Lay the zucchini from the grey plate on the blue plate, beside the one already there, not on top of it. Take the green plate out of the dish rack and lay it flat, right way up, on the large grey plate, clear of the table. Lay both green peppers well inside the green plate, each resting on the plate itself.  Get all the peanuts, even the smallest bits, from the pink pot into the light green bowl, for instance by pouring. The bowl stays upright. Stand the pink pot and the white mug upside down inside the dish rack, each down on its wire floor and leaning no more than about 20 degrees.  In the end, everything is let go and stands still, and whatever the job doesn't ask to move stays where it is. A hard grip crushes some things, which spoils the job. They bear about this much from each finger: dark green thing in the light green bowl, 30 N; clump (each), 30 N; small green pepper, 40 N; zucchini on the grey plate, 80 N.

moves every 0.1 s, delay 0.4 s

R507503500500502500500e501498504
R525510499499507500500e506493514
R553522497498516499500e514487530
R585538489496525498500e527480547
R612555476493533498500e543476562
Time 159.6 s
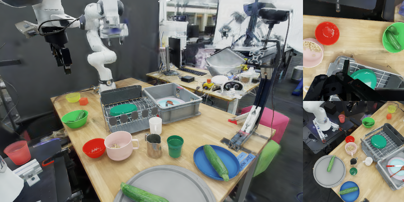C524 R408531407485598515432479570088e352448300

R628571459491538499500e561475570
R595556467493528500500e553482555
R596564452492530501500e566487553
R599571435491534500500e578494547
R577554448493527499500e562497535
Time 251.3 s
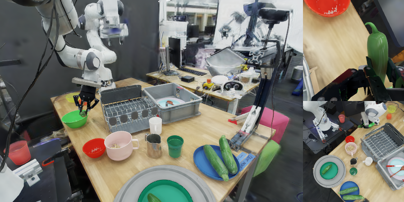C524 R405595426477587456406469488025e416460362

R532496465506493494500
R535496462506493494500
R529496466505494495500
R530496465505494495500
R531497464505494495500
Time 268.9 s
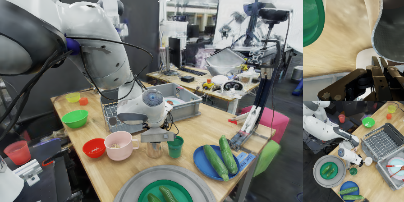C524 R500619416500582557400500500006e452487318

R502501501
R502501501
R502476501
R502452501
R502431499
R497420494
R492416489495500502495
R488417487494501503495
R484427494489499499495
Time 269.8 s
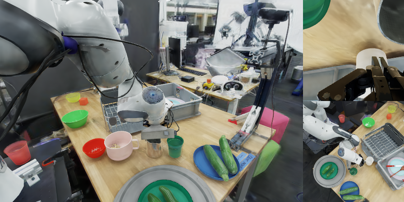C524 R503610419501580560400502500006e449483316

R482437501485497494495
R479454510481495490495
R477466515479494486495
R476480515477494483495
R477488513477494482495
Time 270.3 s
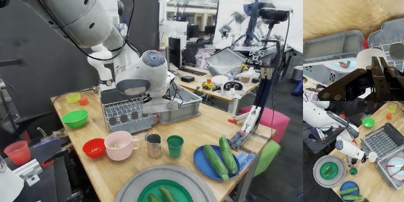C524 R504582420502580560400505497006e438468314

R479492511478494480495
R482491511479494479495
R483489512481495479495
R483487514483495479495
R484486515484495479495
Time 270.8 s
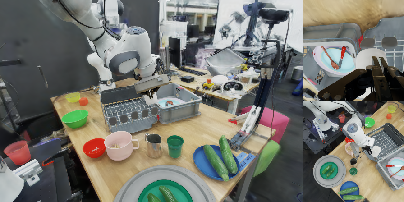C524 R495574430512591539405522479006e423454333

R484485515484494479495
R485485516483495479495
R488484518483495479495
R489483520484495479495
R490483522485495479495
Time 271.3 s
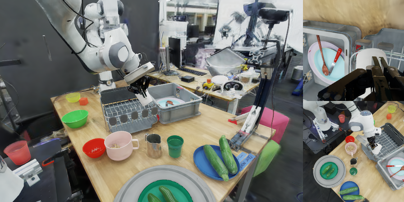C524 R486575437532593520417538458006e413451346

R490484523485494479495
R489486524485494479495
R489489526485494479495
R488491527485494479495
R487492528486493479495
